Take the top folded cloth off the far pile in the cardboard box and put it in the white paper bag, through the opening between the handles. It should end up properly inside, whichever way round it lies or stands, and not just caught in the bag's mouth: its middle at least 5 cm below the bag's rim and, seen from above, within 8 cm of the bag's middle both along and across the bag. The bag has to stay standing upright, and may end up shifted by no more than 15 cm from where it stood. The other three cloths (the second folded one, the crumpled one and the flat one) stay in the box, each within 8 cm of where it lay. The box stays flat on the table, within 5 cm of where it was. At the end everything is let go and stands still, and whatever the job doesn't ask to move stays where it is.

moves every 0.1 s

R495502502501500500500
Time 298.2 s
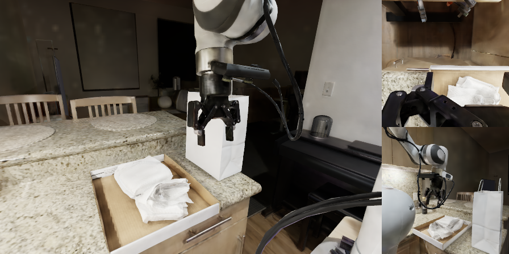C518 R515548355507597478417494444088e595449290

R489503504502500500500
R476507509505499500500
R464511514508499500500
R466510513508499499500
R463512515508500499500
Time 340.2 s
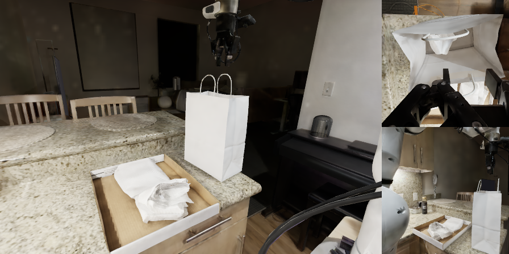C518 R531499445500600499554499416051e571454337

hold
hold
hold
hold
hold
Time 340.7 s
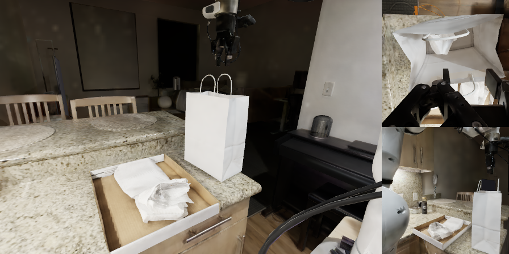C518 R530498445500600499554499416051e571454337

hold
hold
hold
hold
hold
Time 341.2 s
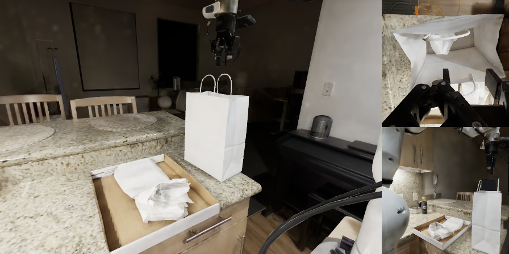C518 R530498445500600500554500416051e571454337

done
